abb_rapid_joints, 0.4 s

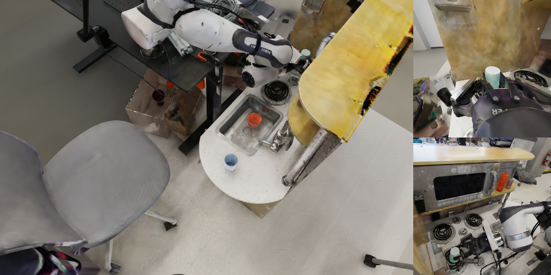R joints -52 97 50 -104 33 152 32, 553 246 66, 21 96 -20, 98 -22 1, 43. Camera 802 -668 934, -30 34 -89, 74 67 0
MoveAbsJ [-51.5,96.5,50.3,-103.5,32.7,152.0,31.7], vmax, fine, tool0;
g_MoveTo 42.5;

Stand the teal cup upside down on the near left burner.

MoveAbsJ [-51.6,96.3,50.2,-103.9,32.7,152.2,31.7], vmax, fine, tool0;
g_MoveTo 65.7;
